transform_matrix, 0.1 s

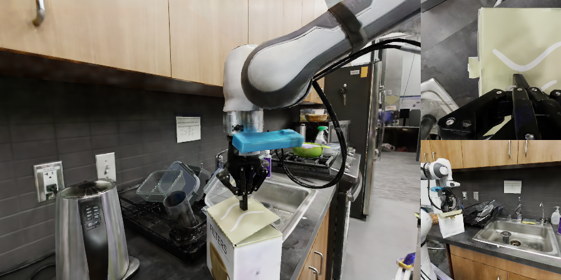R 336 178 191, -1 -1 -100, 38 92 -1, 0. Camera 51 539 401, 73 -67 -12, -68 -74 -2
matrix: -0.923 0.384 -0.008 0.336 0.384 0.923 -0.010 0.178 0.003 -0.012 -1.000 0.191; gripper: 0.000

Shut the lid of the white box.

matrix: -0.934 0.358 -0.009 0.333 0.358 0.934 0.001 0.176 0.009 -0.002 -1.000 0.175
